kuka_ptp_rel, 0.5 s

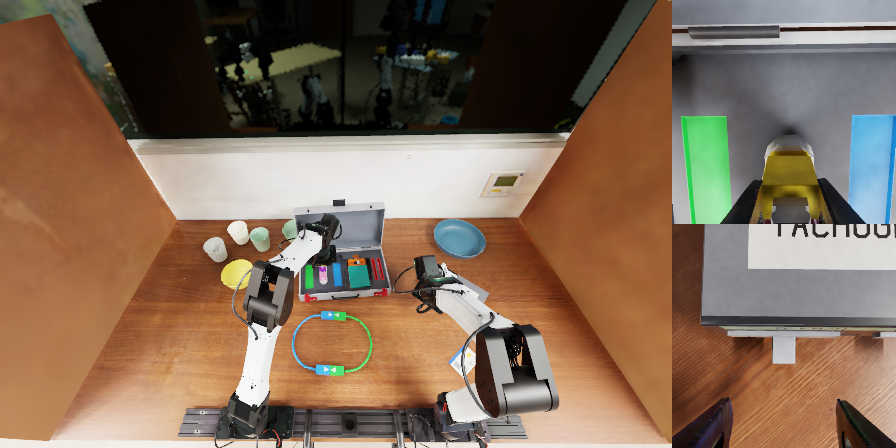R joints 5 87 50 -32 22 42, 330 -280 79, 37 -34 -87, -66 -75 1, 46. L joints -22 130 110 -56 -7 -24, 474 93 68, 26 3 -96, 8 -100 -1, 24. Camera -75 20 878, 68 2 -74, 1 -100 -2

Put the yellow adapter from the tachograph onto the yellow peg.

R: GRIP(46.7)
L: PTP_REL {A1 0.06, A2 0.51, A3 -1.49, A4 2.37, A5 0.03, A6 -0.35}
L: GRIP(19.2)
